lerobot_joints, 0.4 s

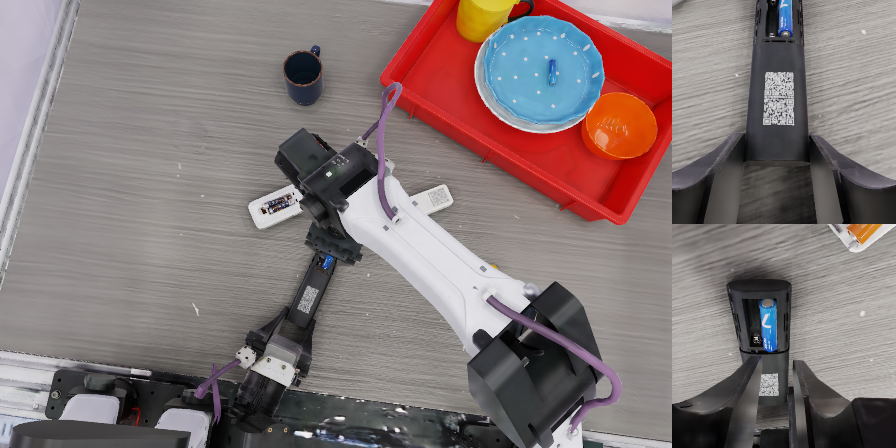R joints 47 127 104 -67 2 64, 258 16 53, 2 -3 -100, -29 -96 2, 20. L joints -90 110 13 62 -70 -34, 151 59 17, 94 -28 -21, -29 -96 0, 40. Camera 145 1 756, 22 2 -98, 13 -99 0
{"right_j1.pos": 47.2, "right_j2.pos": 127.1, "right_j3.pos": 103.6, "right_j4.pos": -66.7, "right_j5.pos": 2.2, "right_j6.pos": 64.3, "right_grip.pos": 23, "left_j1.pos": -90.0, "left_j2.pos": 110.3, "left_j3.pos": 13.0, "left_j4.pos": 61.9, "left_j5.pos": -69.8, "left_j6.pos": -33.7, "left_grip.pos": 45}

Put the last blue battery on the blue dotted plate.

{"right_j1.pos": 47.1, "right_j2.pos": 128.0, "right_j3.pos": 102.7, "right_j4.pos": -63.8, "right_j5.pos": 2.7, "right_j6.pos": 64.6, "right_grip.pos": 22, "left_j1.pos": -90.0, "left_j2.pos": 110.3, "left_j3.pos": 13.0, "left_j4.pos": 61.9, "left_j5.pos": -69.8, "left_j6.pos": -33.7, "left_grip.pos": 29}
